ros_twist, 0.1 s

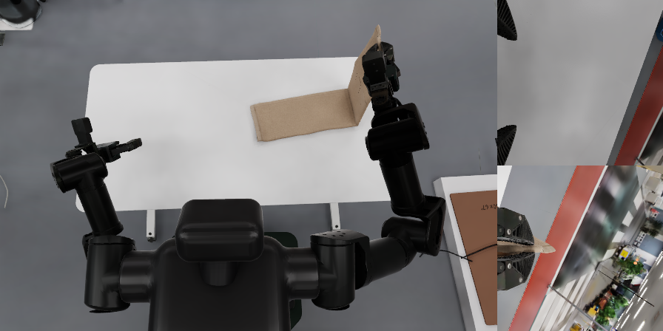R 614 -436 409, 95 -17 -26, -2 -87 49, 9. L 468 337 93, 61 -38 -70, -6 -90 43, 94. Camera -22 -47 1281, 31 -2 -95, -2 -100 1

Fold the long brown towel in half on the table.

right_twist: {linear: {x: -0.020, y: 0.128, z: -0.057}, angular: {x: -0.38, y: 0.00, z: -0.07}}
right_gripper: {position: 0.000}
left_twist: {linear: {x: 0.000, y: 0.000, z: 0.000}, angular: {x: 0.00, y: 0.00, z: 0.00}}
left_gripper: {position: 0.094}
